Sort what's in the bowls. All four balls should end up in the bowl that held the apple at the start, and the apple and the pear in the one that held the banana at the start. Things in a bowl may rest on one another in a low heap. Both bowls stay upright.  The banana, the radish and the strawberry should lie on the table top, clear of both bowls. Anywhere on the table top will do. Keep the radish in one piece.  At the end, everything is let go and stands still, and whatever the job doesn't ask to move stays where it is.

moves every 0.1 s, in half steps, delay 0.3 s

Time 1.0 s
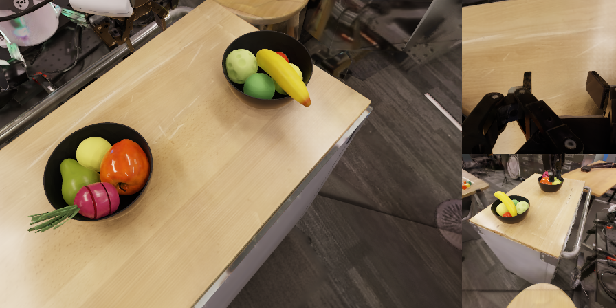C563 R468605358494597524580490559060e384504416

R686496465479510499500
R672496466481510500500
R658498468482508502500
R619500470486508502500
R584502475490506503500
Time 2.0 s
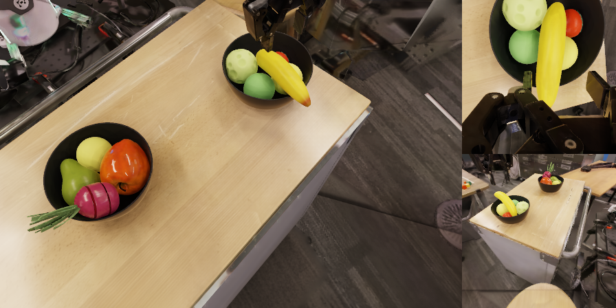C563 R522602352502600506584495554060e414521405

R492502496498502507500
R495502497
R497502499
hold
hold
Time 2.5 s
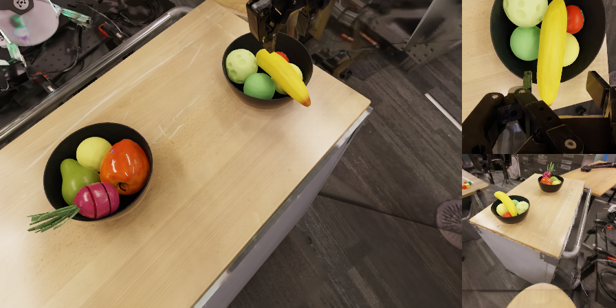C563 R521602351500600505585497553060e415522405

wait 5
R500514500
R500526500
R503554501
R503576503
R505578503
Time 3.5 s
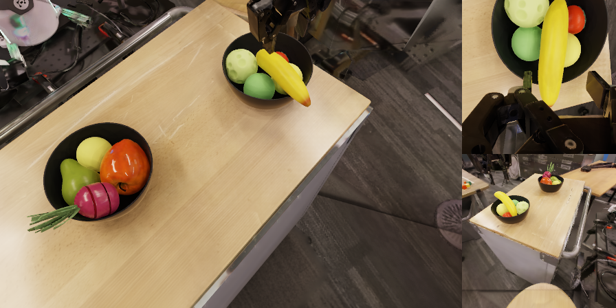C563 R521602352499600505585498553060e416523404

R503572503
R501558502
R499546503
R499538503
R499536503
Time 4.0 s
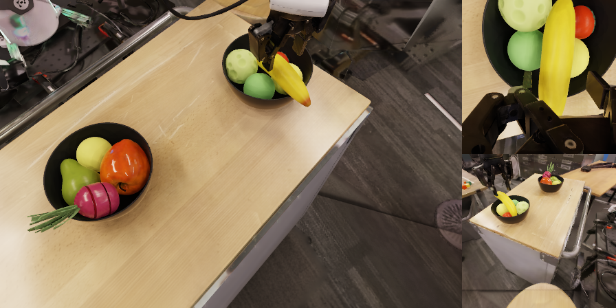C563 R522614352498600506585499553060e418526403

R499526503
R498518501
R498510501
R498506501
R496504501499500496460
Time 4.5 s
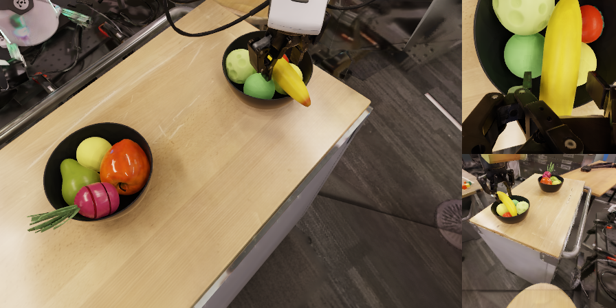C563 R522620352498600506585499553060e419527403

R495500504499500496460
R495496504499500498460
R493492504500500500460
R495492504500500500463
R497496503500500500466
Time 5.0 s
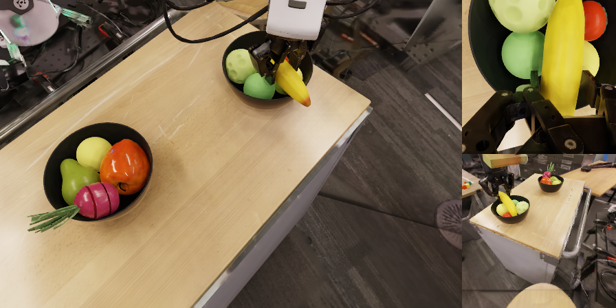C563 R523622352499600505585498553043e419527403

R496488501502500499466
R498480501502500499466
R500450500
R499424503
R492400502
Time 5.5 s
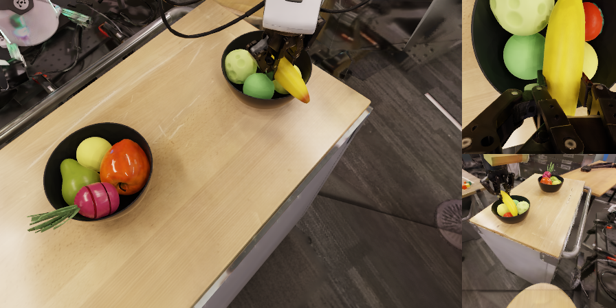C563 R522620352500600504585498553034e418525404

R490384501
R487404498
R484430495
R491466497
R497490497
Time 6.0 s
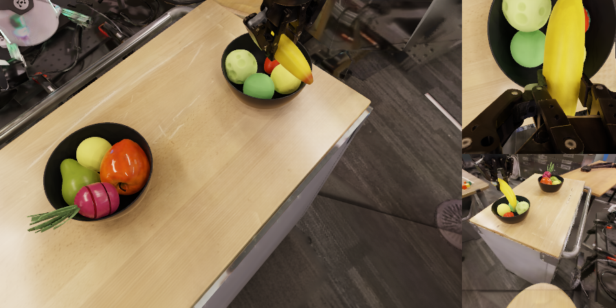C563 R520606352501600504585497553034e414521406

hold
R504504499
R504504499
R506502498
R510502497
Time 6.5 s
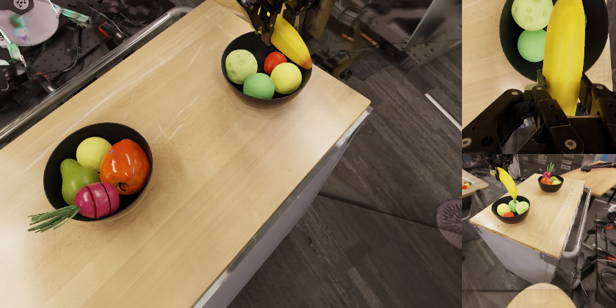C563 R518599352501600503585497552034e412519407

R511500496
R510500499
R509500501
R505500503
hold
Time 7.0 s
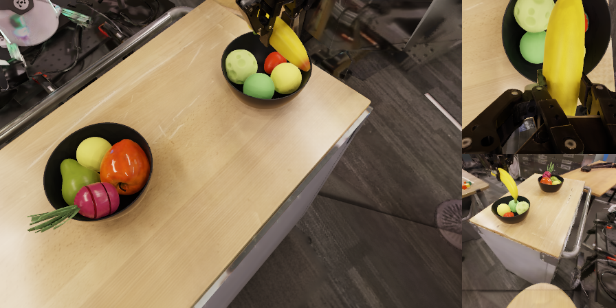C563 R518599352500600505585498552034e413520406

hold
hold
hold
hold
hold
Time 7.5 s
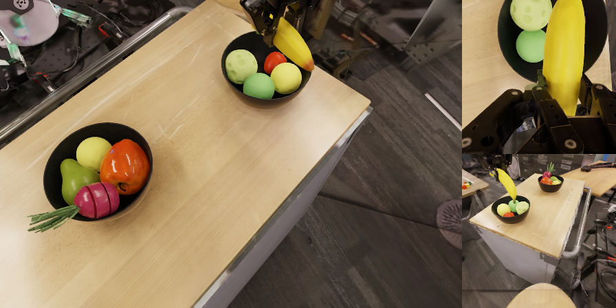C563 R519599352500600505585497553034e413520405

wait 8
R489502493502498499490
R482504485506496498490
R459510465513490496490
R440518446522486495490
R415526420531480492490
R400530404539476490490
R398544398545472490490
R402554397549468489490
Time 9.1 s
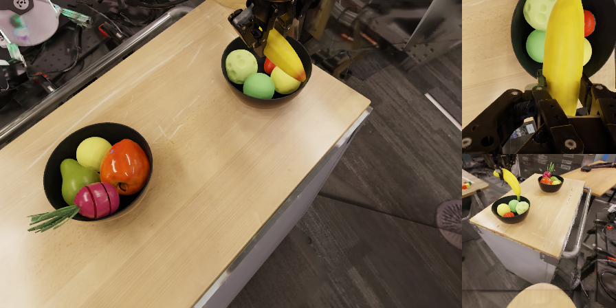C563 R513600346501599513582492557034e411521402

R428568414543472490490
R453582431535476493490
R478594459522484495490
R493600479510490499490
R506590498502494499490
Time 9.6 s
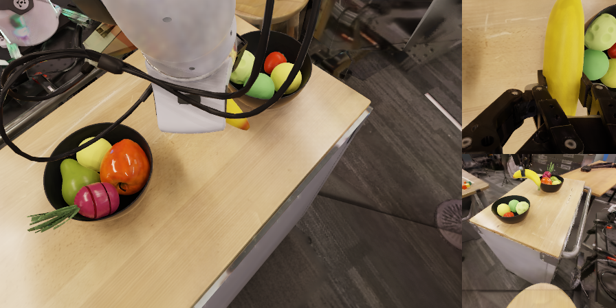C563 R490608329502591541570469564034e407527388

R510576505
R511560507
R507550510
R505542509
R503538510
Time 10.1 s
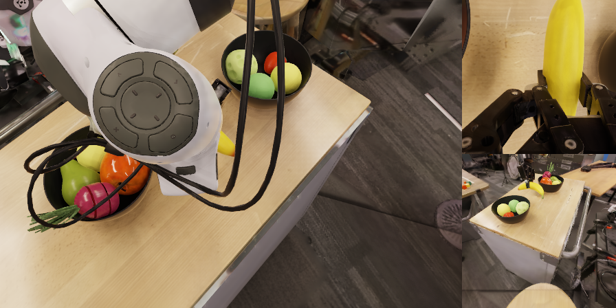C563 R487624327501587550566462565034e409536380

R502528506
R503520501
R502512499496502499521
R503508497494502500521
R503508497494502500521
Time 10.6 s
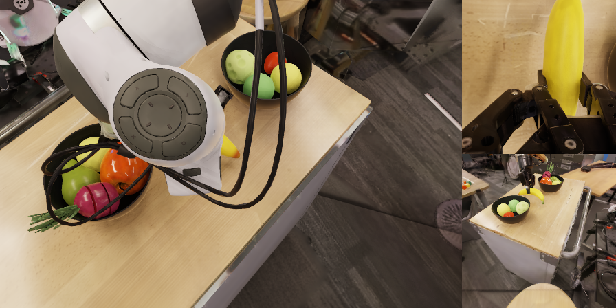C563 R487630330500587550565462566034e410536380

R503508495494502500514
R499506498496502501505
R497504499
R496502499
R495500497
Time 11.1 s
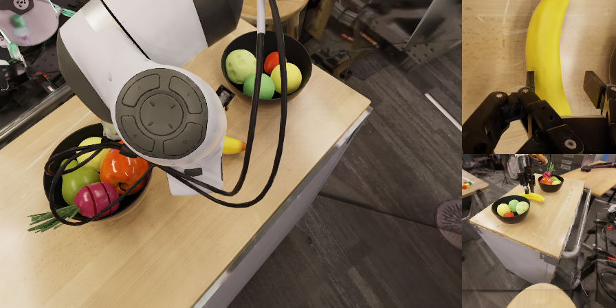C563 R488631329501587549565463566054e410536381

hold
hold
hold
hold
hold
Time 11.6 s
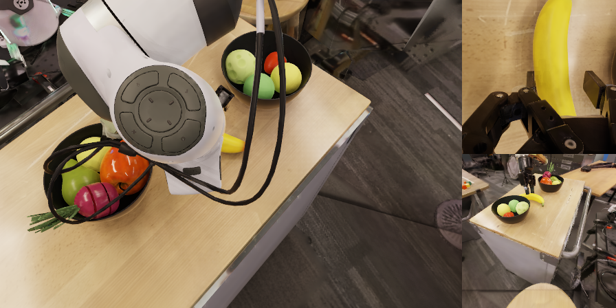C563 R488631329501588548566463566054e410535381

R500490494
R500478487
R507448483
R514422479
R526418496496514501500
R535426512492528501500
R544444538486550502500
R550460557480568502500
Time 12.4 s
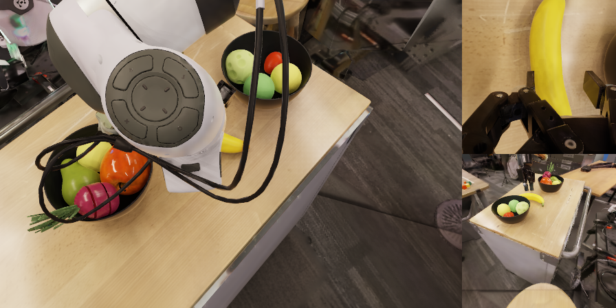C563 R489625327502589547566464565054e409533382

R552472582477578505500
R548476602475584508500
R547480615476586510500
R547482619476588512500
R546484616478586517500
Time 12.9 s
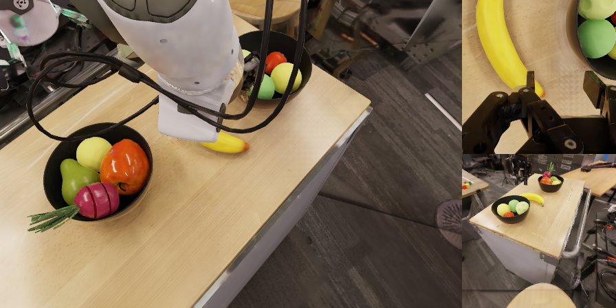C563 R502615334516594529589473537054e406522394

R546484611477586520500
R551484601480584521500
R555486592480582521500
R547490567485566518500
R539492542488550514500
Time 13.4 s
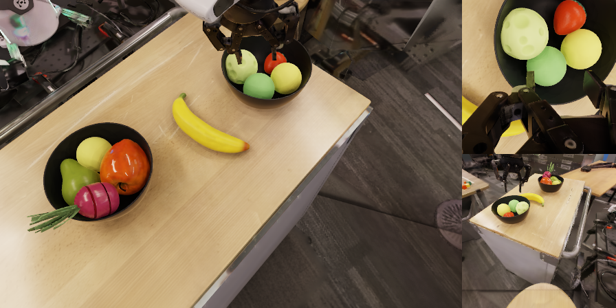C563 R512612355517598508598484492054e404512410

R525494511493530511500
R515496489496518508500
R510498480496508508500
R511502482498504507500
R513502487498502507500
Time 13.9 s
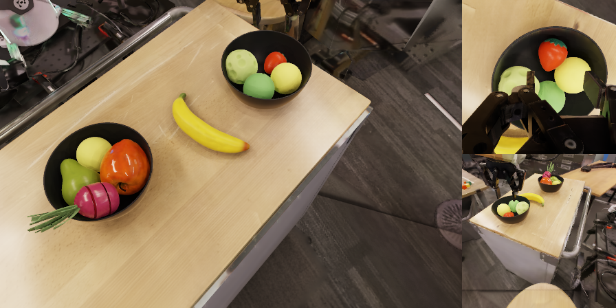C563 R519610370510599496590489458054e405511417

R514502491498500507500
R517500493497500505500
R517496494
R514492498
R508492499
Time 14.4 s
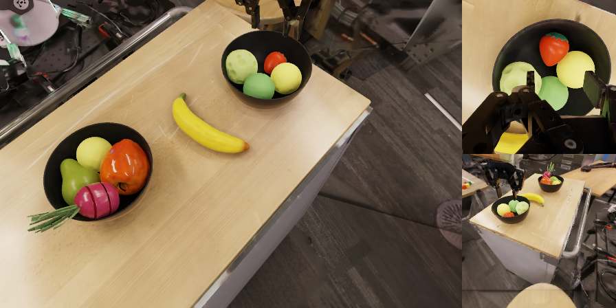C563 R518611368508600495589491456054e406512417

R503494501
R498496501
R496498501
R494500502
R494500502
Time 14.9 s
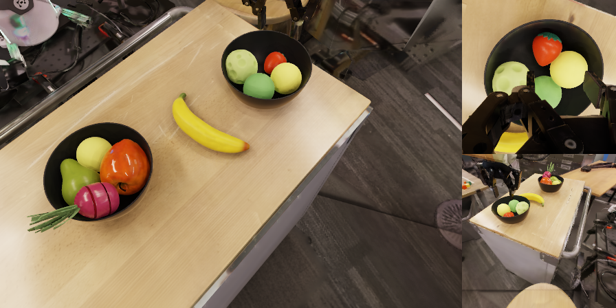C563 R520610367507600494589491456054e409514416

R494500502
R494500502
R494500502
R494500502
R494500502
R494500502
R496500501
R496498501
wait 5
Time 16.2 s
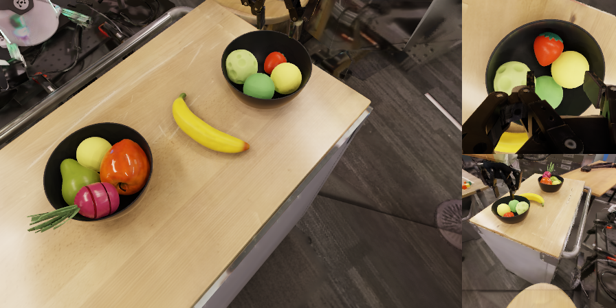C563 R520610367507600494589491456054e408513416

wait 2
R505512503
R506522504500498500500
R512552511497496499500
R519576515497494499500
R523592512
R523596507
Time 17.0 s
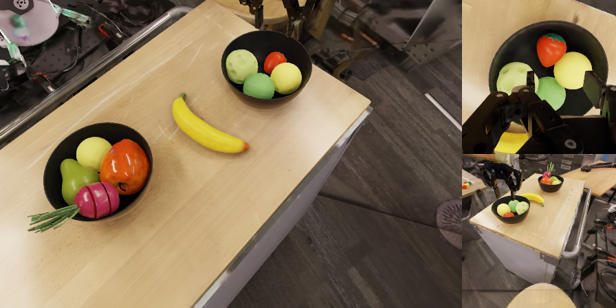C563 R519611368506600495590492456054e408513416

R523580499
R522564495
R519550494
R519544494
R517540494
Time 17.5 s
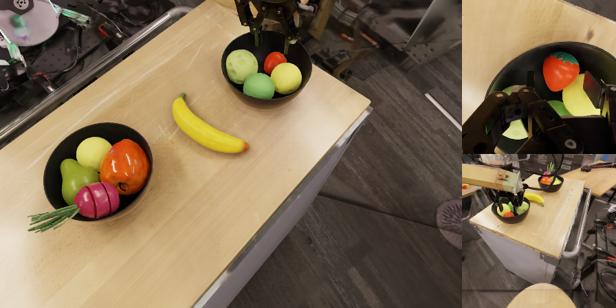C563 R520625371506600494591492458054e412516416

R517538494
R515530495
R515520495
R513514496
R513510496
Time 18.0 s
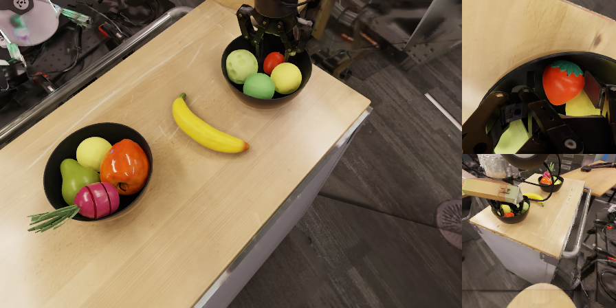C563 R521632370506600494591492459054e415518415

R513508496499500498460
R513510496499500498460
R511510496499500498460
R510510497499500498460
R510510497499500498460
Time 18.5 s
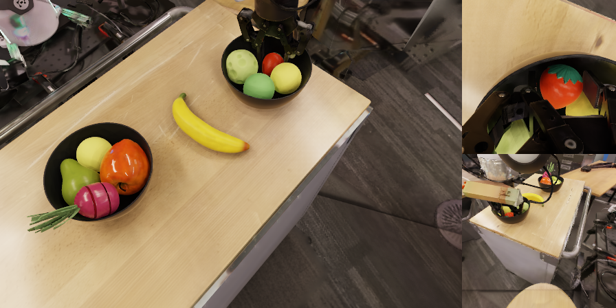C563 R521633370507600494591491459047e416519415

R508510498500500500460
R503498501500500500460
R499488503
R497456505
R497424505
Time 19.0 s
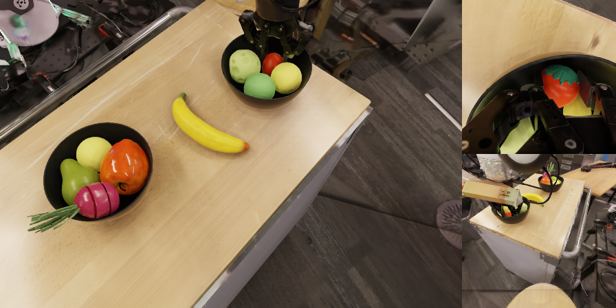C563 R522633370508600494591490459040e416519415

R490390501
R480364498
R469378495
R463404495
R466442498
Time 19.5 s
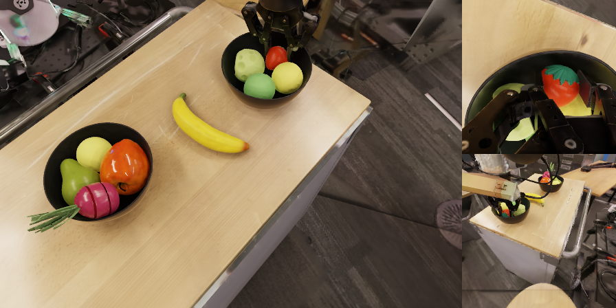C563 R524624370509599493590489459040e414517416

R473470500
R476484504
R478488503
R478488505
R480488504
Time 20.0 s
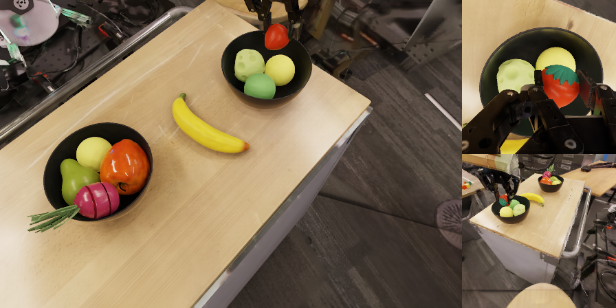C563 R522613368509599493590488458040e409514417

R482486504
R486486502
R490490501
R494496500
R496500501
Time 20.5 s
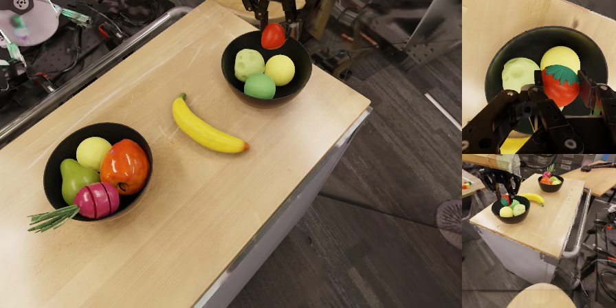C563 R520613369508599493590490458040e408513417

hold
hold
hold
hold
R504500499
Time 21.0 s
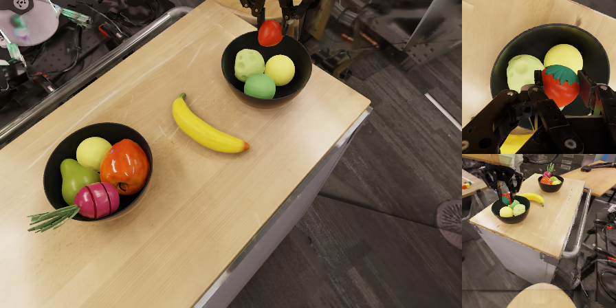C563 R519612369507600494591491459040e407512417

R504500499
R504500499
R504500499
R504500499
R504500499
R504500499
R504500499
R504500499
R504500499
R492502496
R482502491
R450506480
R417508472
R376510462499502503490
R348508459
R329506458
R322506463
R321506465
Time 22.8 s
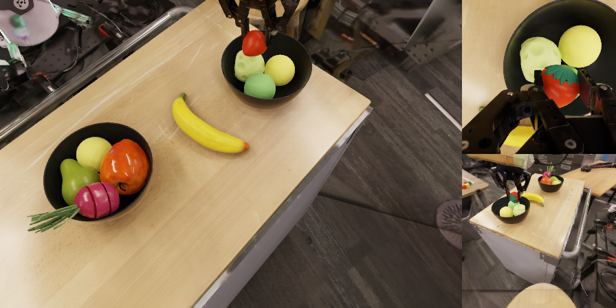C563 R509614364506600493590492458040e402510417

R323508466500498500490
R332516468
R343524469
R370538475
R395548479
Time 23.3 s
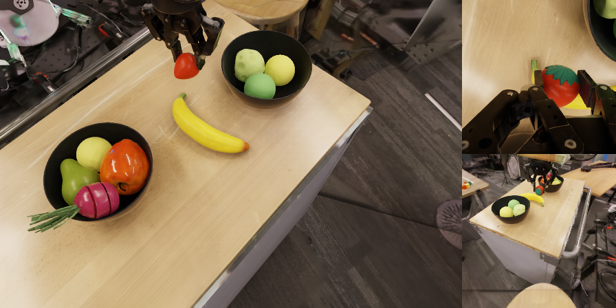C563 R478616353504600493590493457040e385503419

R431556489
R458558493
R482552495
R494546494
R501540489
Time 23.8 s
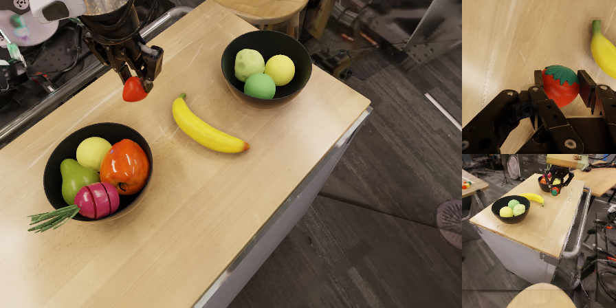C563 R457624348504600493590493458040e376501420

R503536489
R503524489
R501514491
R501508491502502499514
R502504493501502497512
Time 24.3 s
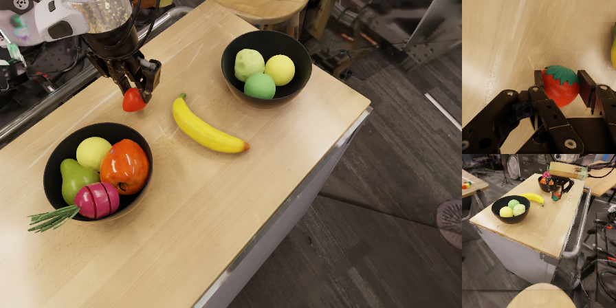C563 R455633348504600492591493459040e379502418

R502502493501502497512
R502502493501502497506
R502502493
R503502495
R503502495
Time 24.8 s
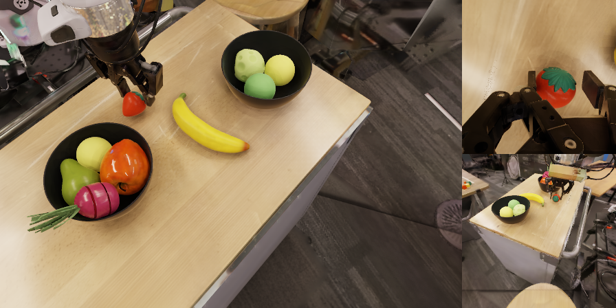C563 R455633348504600492591493459052e380502418

R503500497
hold
hold
hold
hold
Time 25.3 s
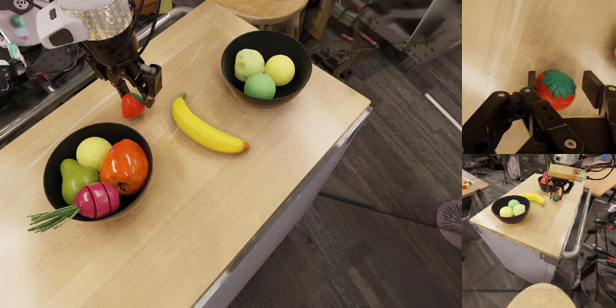C563 R455634347505600493591493458052e380502417

hold
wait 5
R499486503
R497474505
R496444493
R490418482
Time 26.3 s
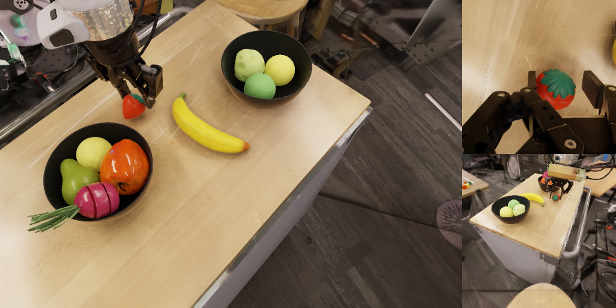C563 R456634347505600493590492458052e380502417

R484398442502516506525
R476390405503532510525
R470396369504546511522
R472410347504552513513
R477426337505554515500
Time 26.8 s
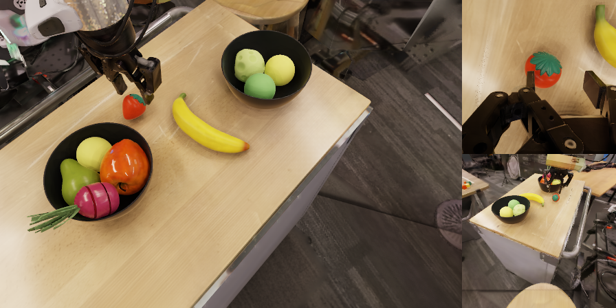C563 R456622340504600494588494454064e379502417

R487440334507554517500
R497452346509550514500
R502458355509546514500
R504472387506536513500
R505482417504528511500
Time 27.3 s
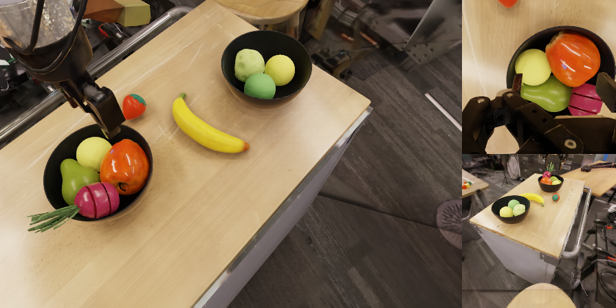C563 R450605315498600497573499431077e383504411

R507492451502520508500
R505496477502514506500
R503498491502510506500
R499498496501510504500
R496498499501510504500
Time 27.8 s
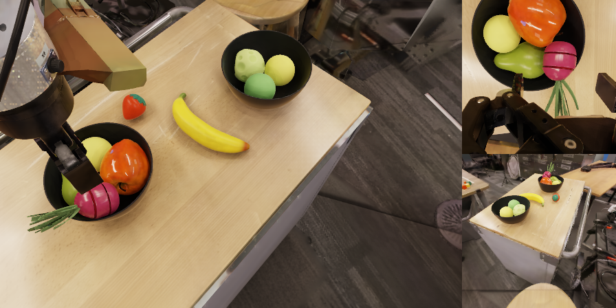C563 R450600298494600500561504421077e394511400

R496500499501508504500
R496500499501506502500
R497502499
hold
hold
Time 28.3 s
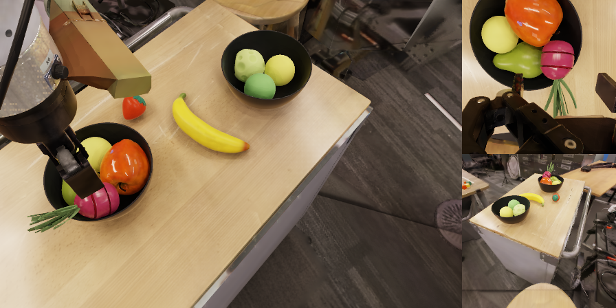C563 R450600297492600501558505419077e395513399

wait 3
R497508497500502500500
R498518492
R496546487500508500500
R496570480499514498500
R500582479497512499500
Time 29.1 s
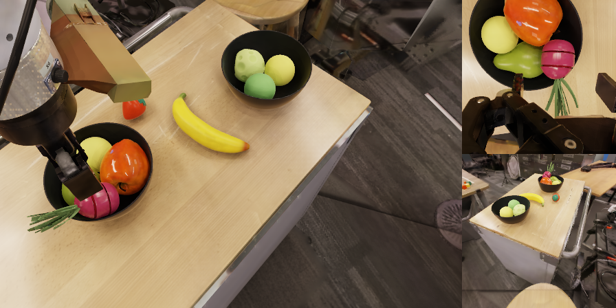C563 R450601297492600502557506418077e396513398

R500584481497508497500
R501572491
R501556497
R501544502498500494500
R501538504498500494500
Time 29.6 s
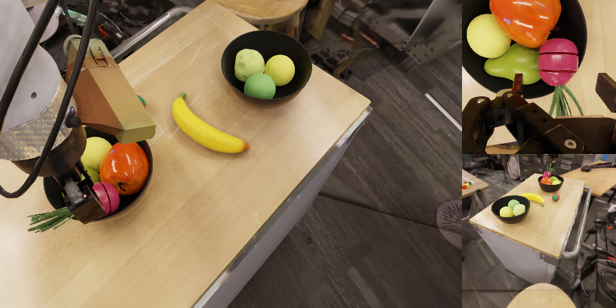C563 R449613294490599503552508415077e399516395

R501536504498500494500
R501536504498500494500
R501528504498498494500
R501518504496498495500
R504510505496498493500
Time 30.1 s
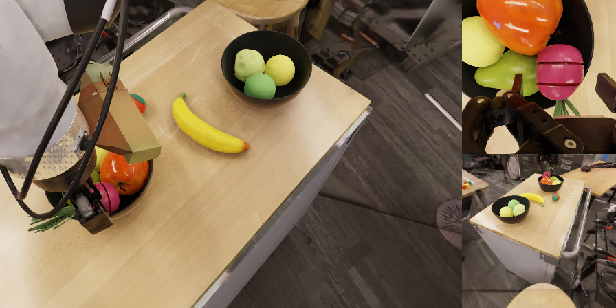C563 R448619293490599503551508414077e401518394

R504506505498498492500
R504506507498498494460
R502504508498498494460
R501504508498498494460
R501500510499498496460
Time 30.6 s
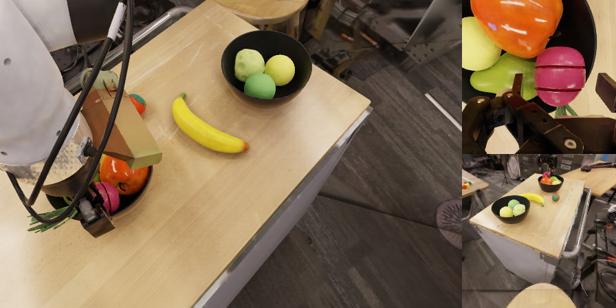C563 R448622293490599503551507414075e401519393

R498500513501498497460
R499502511502498499460
R499496511502498499460
R499486509502498499460
R497464509
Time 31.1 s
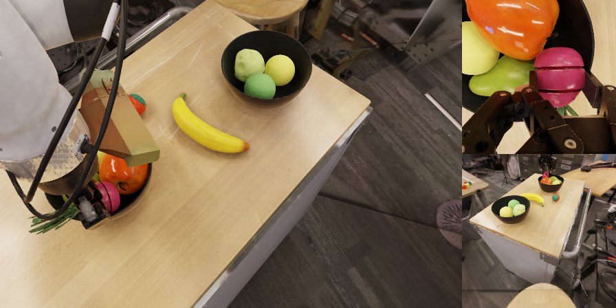C563 R448622293492600501551505414050e400518394

R496442508
R500422513
R504408518
R506418517
R505434515500500506490
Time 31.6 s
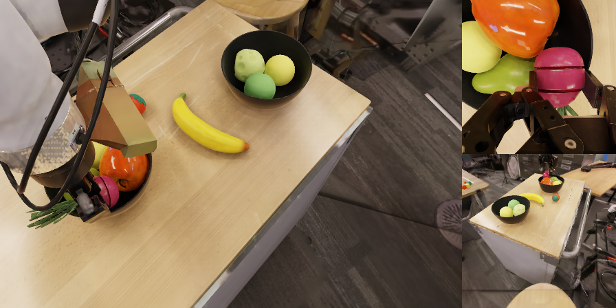C563 R448619295494600502552505414050e399516396

R499458504499502509490
R494476496497502509490
R491486490497504509490
R488488489497504509490
R488488489497504509490
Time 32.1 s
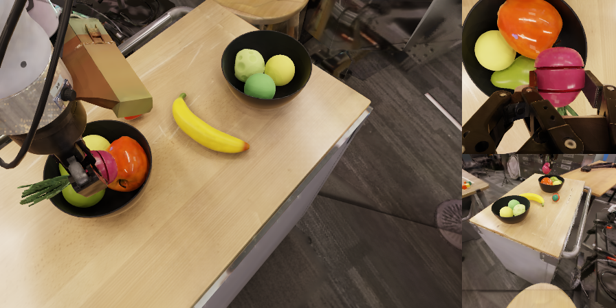C563 R451608299497600503553504416050e395512399

R488488489497504509490
R493488490499504509490
R497488490500504506490
R499490492
R501496491
